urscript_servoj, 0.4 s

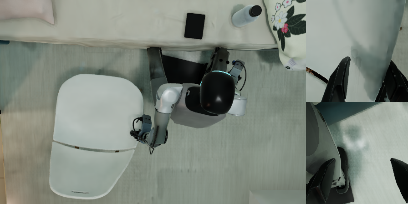R joints -27 -10 -15 77 6 -11 4, 146 -217 270, 43 -11 -90, -22 -98 2, 78. L joints 60 4 -9 30 4 -15 27, -290 238 450, -14 50 -86, -6 -87 -50, 41. Camera 95 219 1898, -14 -3 -99, 22 -97 -1
servoj([-0.4752, -0.1761, -0.2671, 1.3518, 0.0984, -0.1909, 0.0785]) # right
rq_move(0) # right
servoj([1.0508, 0.0648, -0.1646, 0.5308, 0.0731, -0.2549, 0.4706]) # left
rq_move(121) # left

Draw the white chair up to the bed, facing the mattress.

servoj([1.1079, 0.0784, -0.1650, 0.2669, 0.0666, -0.0653, 0.4541]) # left
rq_move(255) # left
